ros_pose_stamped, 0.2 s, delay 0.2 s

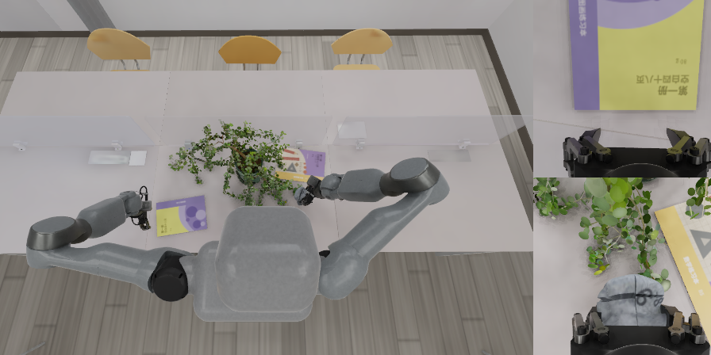R 358 -219 83, 13 26 -96, 89 -46 0, 70. L 259 555 35, -1 9 -100, -99 -16 0, 89. Camera 12 -38 1338, 33 0 -94, -1 -100 0
right_pose: {position: {x: 0.3583, y: -0.2186, z: 0.0830}, orientation: {x: -0.844, y: -0.516, z: -0.126, w: 0.078}}
right_gripper: {position: 0.0698}
left_pose: {position: {x: 0.2587, y: 0.5553, z: 0.0355}, orientation: {x: -0.761, y: 0.647, z: 0.035, w: 0.030}}
left_gripper: {position: 0.0894}

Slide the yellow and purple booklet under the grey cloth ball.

right_pose: {position: {x: 0.3585, y: -0.2185, z: 0.0831}, orientation: {x: -0.844, y: -0.516, z: -0.126, w: 0.079}}
right_gripper: {position: 0.0634}
left_pose: {position: {x: 0.2596, y: 0.5530, z: 0.0287}, orientation: {x: -0.761, y: 0.647, z: 0.035, w: 0.030}}
